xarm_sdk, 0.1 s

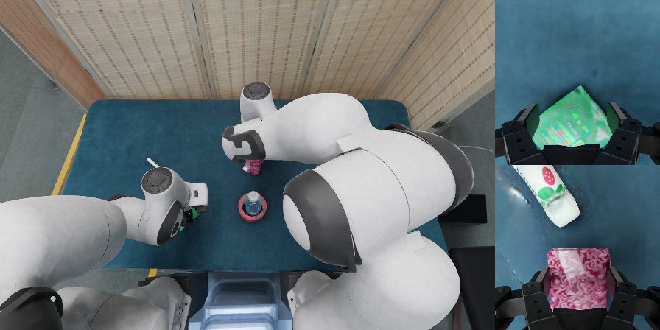R 514 -75 73, 1 0 -100, -34 -94 -1, 54. L 285 160 55, -1 0 -100, -100 -7 1, 66. Camera 104 -49 903, 37 0 -93, -4 -100 -2
right.set_servo_cartesian([514.4, -75.3, 72.8, -179.5, -0.6, -19.8])
right.set_gripper_position(535)
left.set_servo_cartesian([284.6, 159.6, 55.5, 179.7, 0.0, -86.1])
left.set_gripper_position(659)

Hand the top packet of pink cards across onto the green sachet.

right.set_servo_cartesian([505.6, -78.6, 81.2, -180.2, 0.3, -19.4])
right.set_gripper_position(395)
left.set_servo_cartesian([284.6, 159.7, 55.5, 179.7, 0.0, -86.1])
left.set_gripper_position(664)
